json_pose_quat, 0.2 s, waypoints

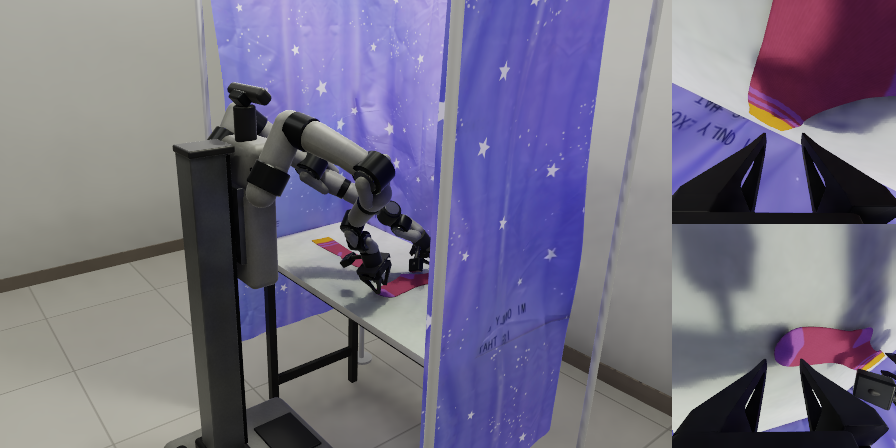R 313 -194 34, 32 -4 -95, 89 37 28, 41. L 574 -176 38, 58 -18 -79, -23 90 -38, 42. Camera -733 -1428 823, 55 76 -34, 81 -58 0
{"right": {"position": [0.313, -0.194, 0.034], "rotation": [0.146, 0.559, 0.813, 0.074], "gripper": 0.041}, "left": {"position": [0.574, -0.176, 0.038], "rotation": [0.287, -0.170, 0.931, -0.150], "gripper": 0.042}}

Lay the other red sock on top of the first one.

{"right": {"position": [0.312, -0.195, 0.033], "rotation": [0.148, 0.561, 0.811, 0.072], "gripper": 0.042}, "left": {"position": [0.575, -0.175, 0.038]}}
